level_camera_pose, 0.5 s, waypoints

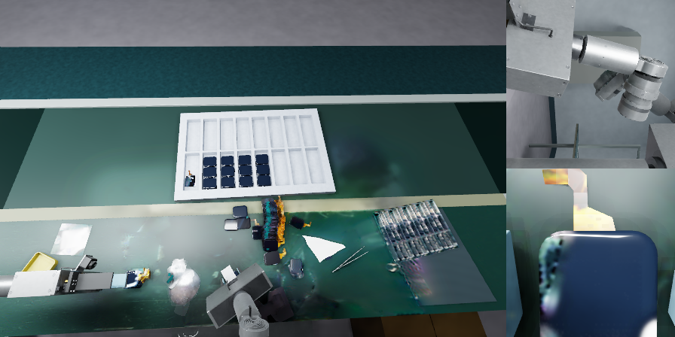R -37 750 4, -19 94 28, 83 0 55, 46. L -287 579 -1, 100 1 5, 1 -100 0, 59. Camera 770, 3 90 43, 100 -3 0
R491688251481594528583500555046 L428645250600501505501400500059

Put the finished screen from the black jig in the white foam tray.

R491687251482594528584500555034 L428645250600501505501400501060
